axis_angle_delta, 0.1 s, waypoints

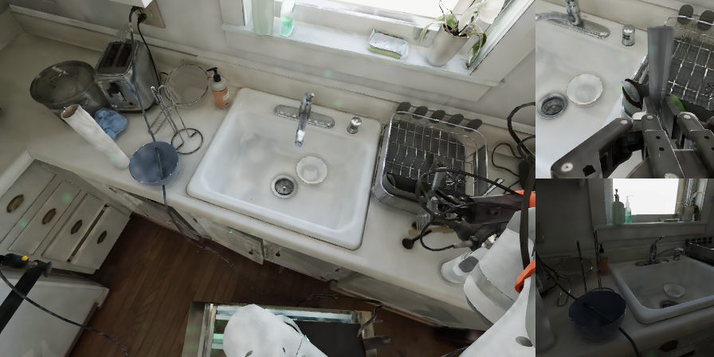R 344 -352 270, 82 12 -57, 15 -99 1, 14. Camera 97 35 815, 45 2 -89, 4 -100 0

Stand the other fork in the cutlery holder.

position: 0.6 -9.9 4.5; rotation: 0.11 -0.72 -0.69 16.8; gripper: 0.0
